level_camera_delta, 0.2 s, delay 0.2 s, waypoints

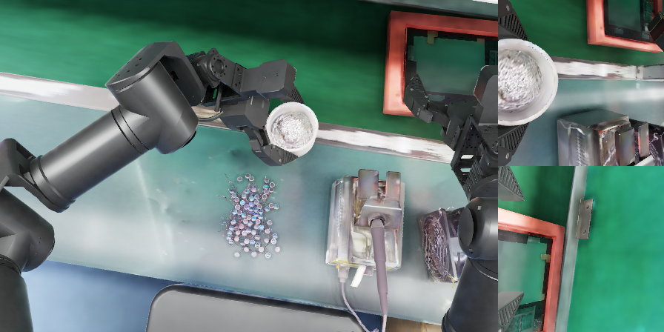R 340 791 333, 2 60 80, 100 -2 0, 108. L 87 855 250, 63 77 -11, -16 -1 -99, 91. Camera 924, 0 98 21, 100 0 0

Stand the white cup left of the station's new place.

L494498497500500499486
